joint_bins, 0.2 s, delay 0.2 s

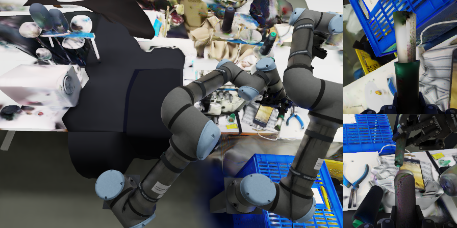R joints -109 -142 -35 -132 100 -190, 576 -573 187, -54 37 -75, 29 92 24, 27. L joints -135 -140 -58 -58 55 160, 399 -510 140, -27 -54 -80, 40 69 -61, 27. Camera -129 25 1067, 47 3 -88, 3 -100 -2

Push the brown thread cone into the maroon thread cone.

128 129 126 129 128 128 1 128 128 128 128 128 128 1
